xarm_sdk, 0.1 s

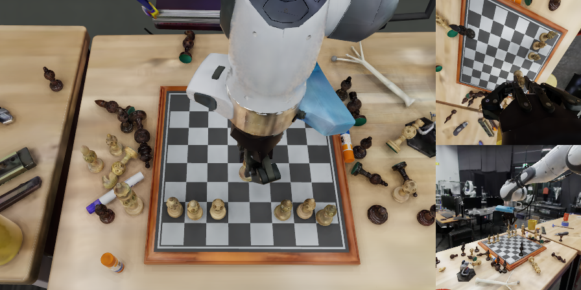R 617 -57 141, 2 -2 -100, 95 33 1, 21. Camera 862 -104 693, -45 0 -89, 0 100 -1
arm.set_servo_cartesian([616.6, -57.1, 140.6, 179.5, 1.3, 109.0])
arm.set_gripper_position(213)

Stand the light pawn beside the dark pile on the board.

arm.set_servo_cartesian([649.9, -37.7, 114.7, 179.7, 0.2, 108.0])
arm.set_gripper_position(3)
